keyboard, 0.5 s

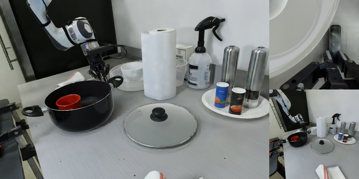R -200 359 874, 26 92 -29, -76 2 -65, 16. Camera 384, -4 43 90, 100 10 0

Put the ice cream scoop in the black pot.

> a11 r54 s11 x16
